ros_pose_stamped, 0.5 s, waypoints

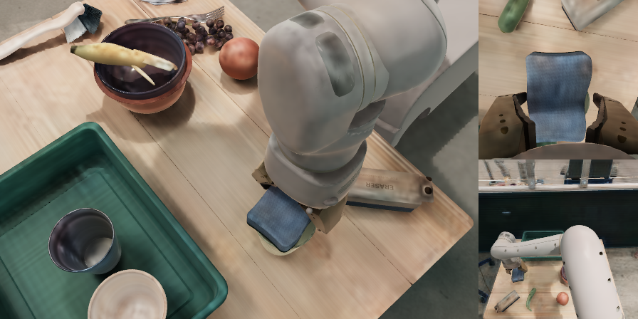R 552 218 103, 0 0 -100, -11 99 0, 98. Camera 731 315 597, -30 -34 -89, -74 67 0
pose: {position: {x: 0.5520, y: 0.2175, z: 0.1032}, orientation: {x: 0.054, y: -0.999, z: -0.002, w: 0.002}}
gripper: {position: 0.0978}

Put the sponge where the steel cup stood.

pose: {position: {x: 0.5510, y: 0.2169, z: 0.1015}, orientation: {x: 0.055, y: -0.998, z: -0.003, w: 0.003}}
gripper: {position: 0.0577}
